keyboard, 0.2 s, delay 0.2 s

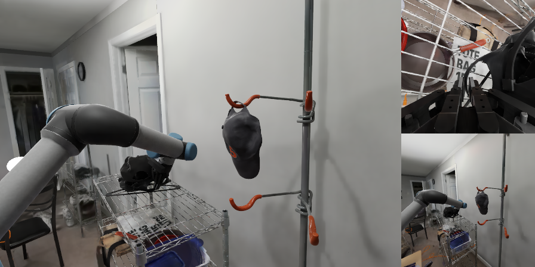R -246 436 1128, -41 89 18, -73 -44 52, 8. Camera 497, -1 15 99, 100 4 0

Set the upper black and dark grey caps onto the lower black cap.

> x8
